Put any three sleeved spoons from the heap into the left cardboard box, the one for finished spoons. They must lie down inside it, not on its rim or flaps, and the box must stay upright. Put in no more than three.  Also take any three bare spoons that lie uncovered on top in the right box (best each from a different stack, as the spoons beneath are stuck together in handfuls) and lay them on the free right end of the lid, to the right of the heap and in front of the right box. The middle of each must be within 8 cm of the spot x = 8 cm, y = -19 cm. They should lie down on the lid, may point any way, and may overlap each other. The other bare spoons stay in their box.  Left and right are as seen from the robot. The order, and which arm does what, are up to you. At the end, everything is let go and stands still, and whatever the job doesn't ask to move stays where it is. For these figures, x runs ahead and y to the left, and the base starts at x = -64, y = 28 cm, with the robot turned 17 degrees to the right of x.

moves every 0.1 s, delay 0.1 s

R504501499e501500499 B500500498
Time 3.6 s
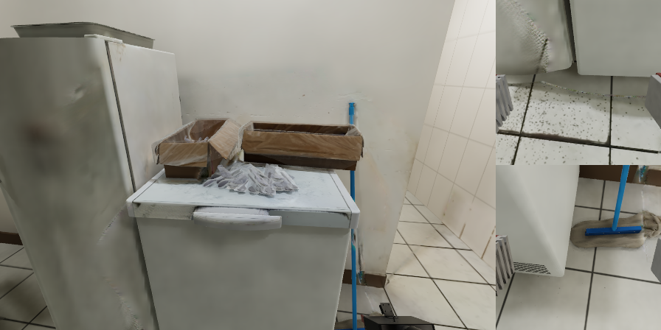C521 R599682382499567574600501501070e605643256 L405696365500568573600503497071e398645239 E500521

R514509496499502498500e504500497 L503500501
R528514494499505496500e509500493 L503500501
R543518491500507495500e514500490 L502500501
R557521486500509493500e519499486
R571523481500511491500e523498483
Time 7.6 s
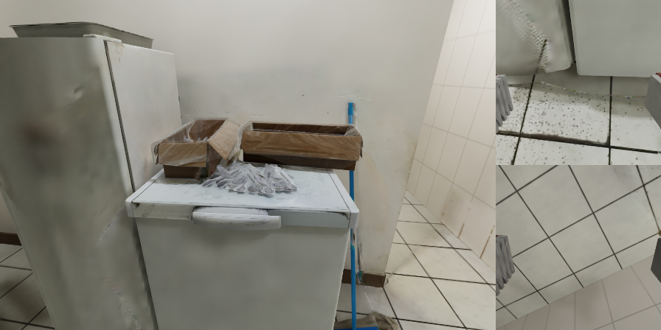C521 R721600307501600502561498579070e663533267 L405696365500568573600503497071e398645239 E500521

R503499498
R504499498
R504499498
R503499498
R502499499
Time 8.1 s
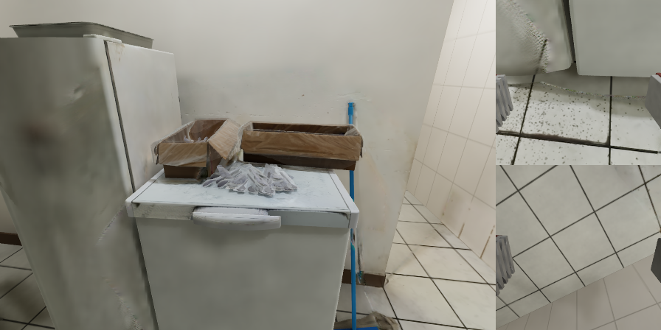C521 R722599307501600502562498579070e663532267 L405696365500568573600503497071e398645239 E500521

hold
hold
R500494500500500500465 L500494500
R501488500500500500465 L500489500
R500486500500500500475 L500487500
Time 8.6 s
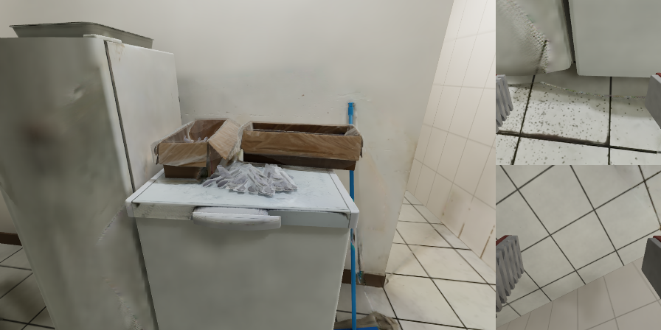C521 R722597306502600502562498578049e662532269 L405694365500568574600503497071e398645239 E500521

R499487500500500500487 L500487500
R500486500 L500486500
R500486501 L500486500
R500486501 L500487500
R500487500 L500488500
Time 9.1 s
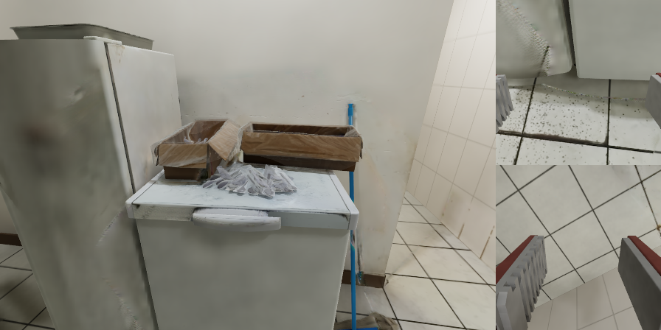C521 R722591307501600502562498578036e660533275 L405688365501568574600503497071e397644240 E500521

R500488500 L500488500
R501487500 L500487500
R500485501e500484502 L500486500e501481500
R500483500 L500485500
R500484500 L500485500
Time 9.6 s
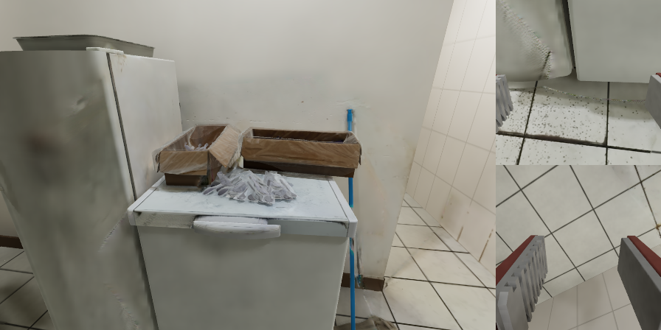C521 R722593305502600502563498578036e659535274 L405690365501568574600503496071e397645240 E500521

R501485500 L500486500
R501484500 L500484500
R500488500 L500488501
R500489500 L500490500
R500486500 L500487500
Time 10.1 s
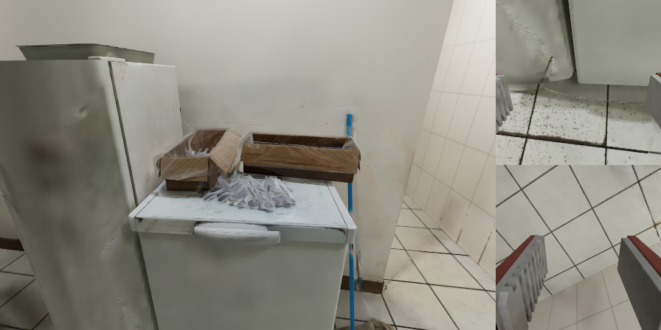C520 R718590305502600502563498578036e656532274 L402687365501568573600503496071e393643240 E500521

R500484500 L500485500
R500485500 L500486500e501483500
R500483500 L500484500
R501484500 L500485500
R501486500 L500486500
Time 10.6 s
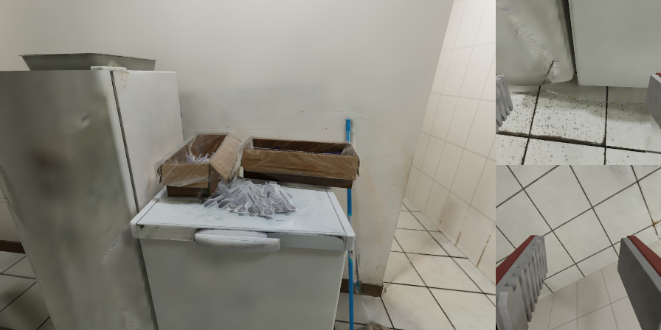C521 R722590304501600502563498578036e659533274 L406688366501568573600503496071e397644240 E500521

R500487500 L500488500
R500487500 L500488500
R500486500 L500487500
R500484500 L500485500
R500485500 L500487500
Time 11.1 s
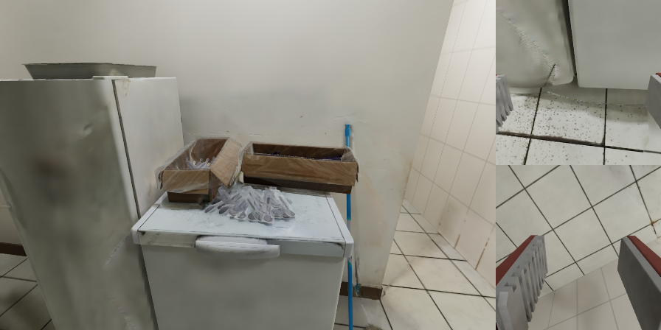C521 R720590307501600502563498578036e658533277 L404688368501568574600503496071e396643242 E500521

R500484500 L500484500
R500485501 L500486500
R501484500 L500484501
R501488500 L500488500
R500489500 L500490500
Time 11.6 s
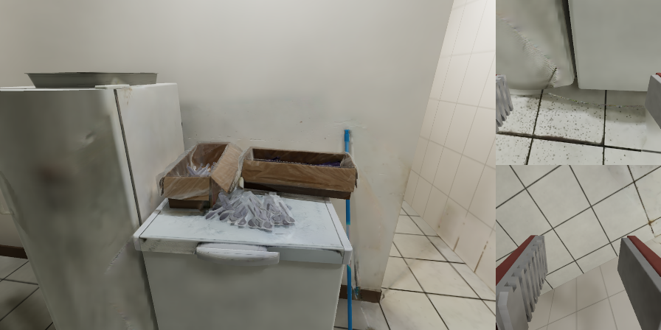C521 R723588305502600502563498578036e661532275 L407687368501568574600503495071e398642242 E500521

R500485500 L500486500
R500485501 L500487500
R500483500 L500484500
R500485500 L500486500
R500484500 L500484500
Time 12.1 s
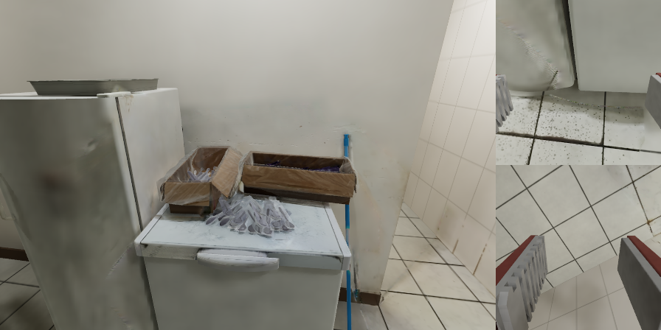C521 R717591306502600502562497578036e654536276 L400690366501568574600503497071e392646240 E500521

R500486500 L500486500e500483500
R500487501 L500488500
R501493500 L500494500
R501498500
hold
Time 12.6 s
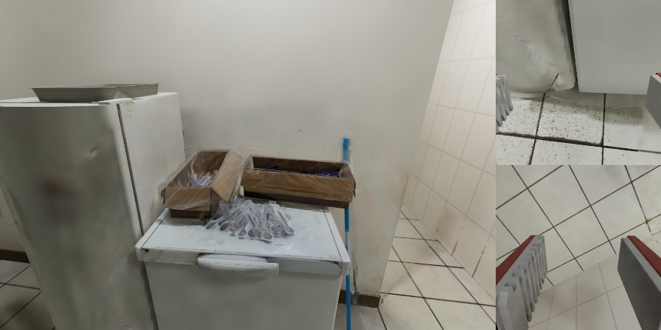C521 R716586306502600502563497578036e653531277 L400685369501568574600503496071e390641243 E500521

hold
B504499505
B508499511
B512499516
B514498518
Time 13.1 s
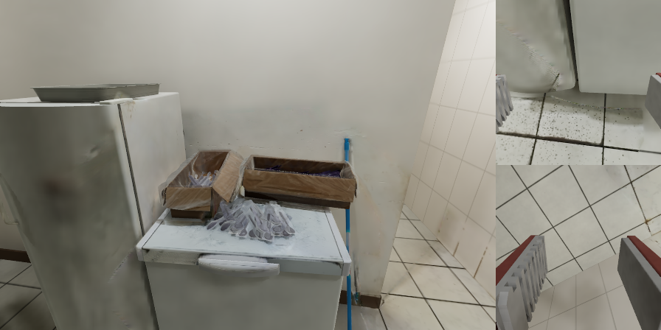C521 R715586309502600502562497578036e653531279 L398685369501568574600503496071e390641243 E500521

B514498520
B514498520
B514498521
B514498521
B515498521
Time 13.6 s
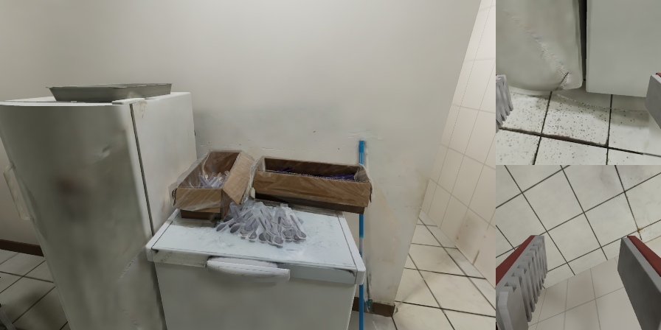C521 R717589311502600502562497578036e655534281 L400688370500568574600503497071e392643244 E500521

B515498521
B515498520
B514498520
B514498520
B514498520
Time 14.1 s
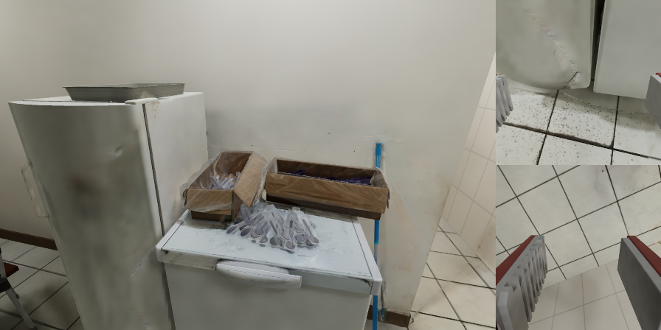C521 R719589306502600502562497579036e657534276 L402688363500568574600503497071e395644238 E500521

B514498520
B514498521
B514498521
B514498521
B515499520
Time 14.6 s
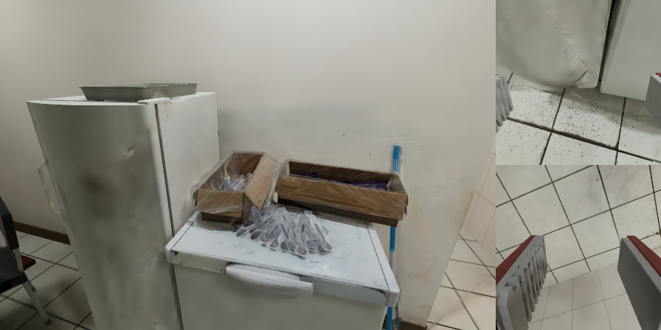C521 R721589305502600502563497578036e658534275 L404688366501568574600503496071e395644240 E500521

B515499520
B515499520
B515499520
B514499521
B514499521
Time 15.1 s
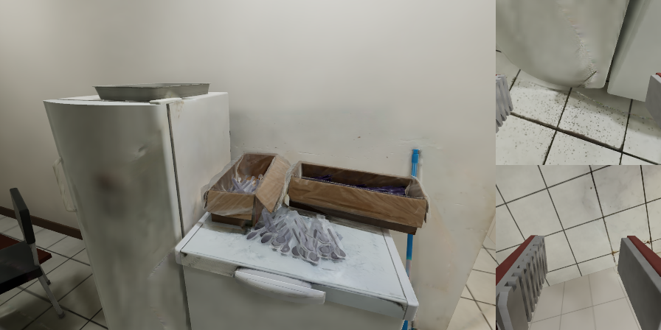C521 R719589308502600502562497578036e657534277 L402688367500568574600503497071e394644241 E500521

B514499521
B514499521
B515499520
B515499520
B515499520
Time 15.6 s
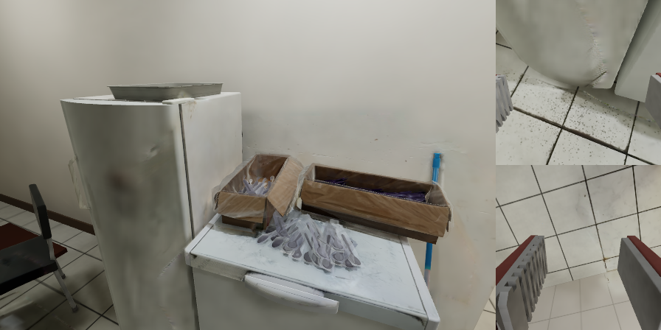C520 R720589310502600502562497578036e657534281 L403688371501568574600503496071e395644245 E500521

B515500520
B514500520
B514500521
B514499521
B515499521
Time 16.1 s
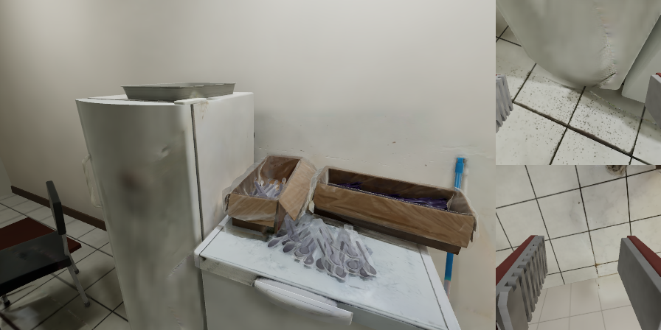C522 R722592309502600502561497579036e660537278 L404691365500568574600503498071e398647239 E500521

B515499520
B515499520
B515499520
B514499520
B514499521
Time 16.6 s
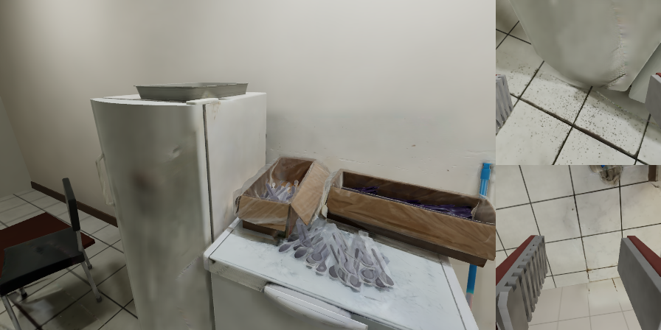C521 R720588306502600502563497578036e657533276 L403687369501568574600503495071e394643243 E500521

B514499521
B515499521
B515499520
B515499520
B515500520
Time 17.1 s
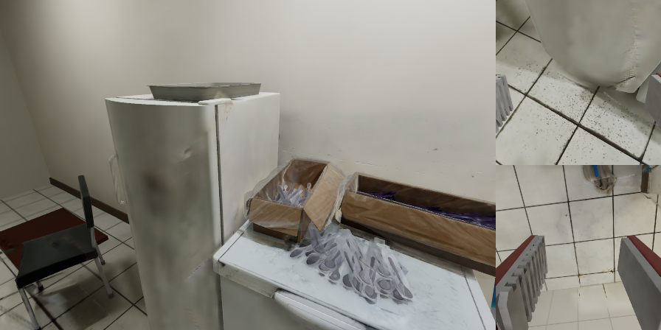C521 R721588309502600502562497578036e658533279 L403687368500568574600503497071e396643242 E500521

B515500520
B515499521
B514499521
B514499521
B514499520
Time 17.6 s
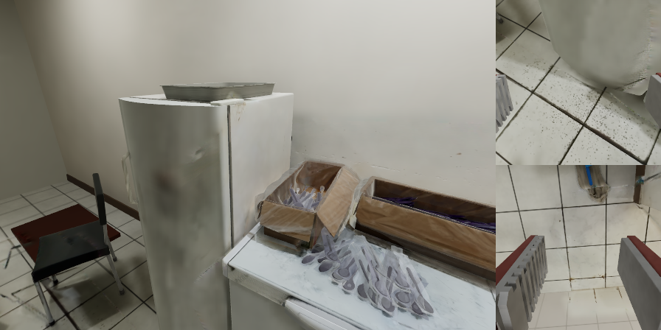C521 R719587308502600502562497578036e656532278 L401686367500568574600503497071e394642241 E500521

B515499520
B515499520
B515499520
B515499521
B515499521
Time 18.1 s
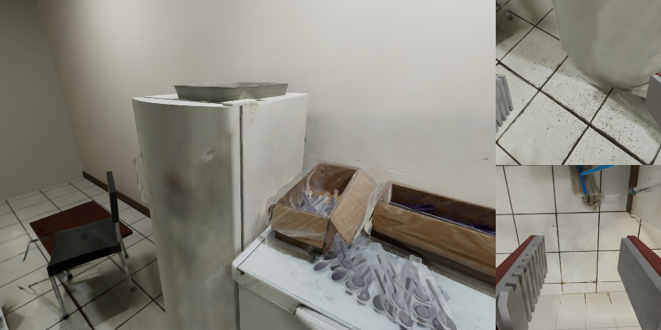C521 R719589310502600502562497578036e657534280 L401688369500568574600503497071e394644243 E500521

B514499521
B514499520
B514499520
B515499520
B515499520
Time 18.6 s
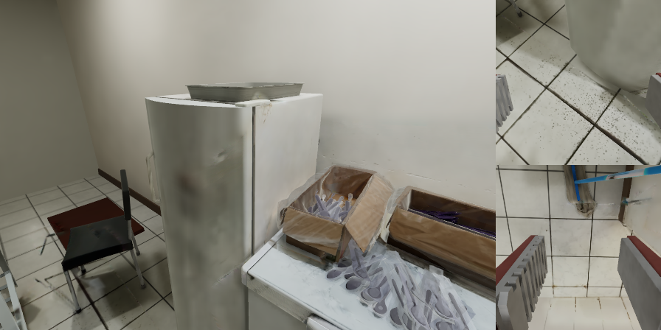C521 R719588308502600502562497579036e657533277 L402687366500568574600503497071e394643240 E500521

B515499521
B515499521
B515499521
B515499521
B514499520
